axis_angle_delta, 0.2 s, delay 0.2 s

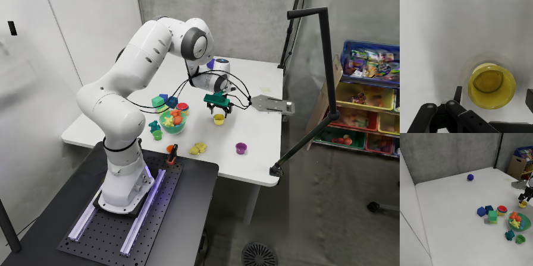R 599 -234 53, 0 0 -100, 17 98 0, 83. Camera -481 -406 940, 70 19 -69, 25 -97 -1

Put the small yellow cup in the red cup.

position: 0.1 0.0 -0.3; rotation: 0.98 -0.20 -0.09 0.1; gripper: 8.2
